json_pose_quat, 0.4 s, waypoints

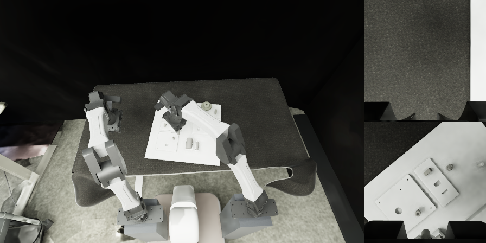R 365 67 106, 24 22 -95, 65 -76 -1, 13. L 359 365 138, 37 -5 -93, -14 -99 0, 33. Camera -164 48 996, 55 -1 -84, -5 -100 -3
{"right": {"position": [0.365, 0.067, 0.106], "rotation": [0.060, -0.925, -0.343, -0.153], "gripper": 0.013}, "left": {"position": [0.359, 0.365, 0.138], "rotation": [0.014, 0.980, -0.070, 0.188], "gripper": 0.033}}

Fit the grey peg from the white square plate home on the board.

{"right": {"position": [0.343, 0.117, 0.086], "rotation": [0.065, -0.905, -0.395, -0.144], "gripper": 0.000}, "left": {"rotation": [0.014, 0.979, -0.071, 0.188]}}
